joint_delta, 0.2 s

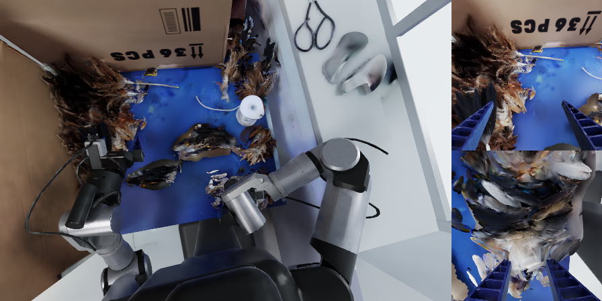R joints -78 -51 93 -140 -59 76 118, 172 -104 60, 0 -4 -100, -99 11 -1, 48. L joints -8 8 8 -139 16 83 93, 439 213 194, 81 -15 -56, -16 -99 2, 103. Camera 283 -43 919, 7 -10 -99, -20 -98 8

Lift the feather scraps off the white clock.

R501498500500495497496455
